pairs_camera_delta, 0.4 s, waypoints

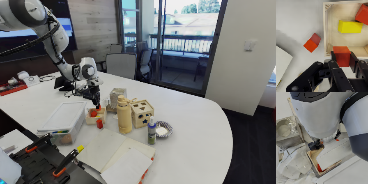R -290 104 981, 10 94 32, -3 -32 95, 29. Camera 658, -2 -89 -45

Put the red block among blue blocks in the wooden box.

position x=+6 y=+12 z=+16 rotation rx=+1.1 ry=+1.1 rz=-1.6 grip=-29
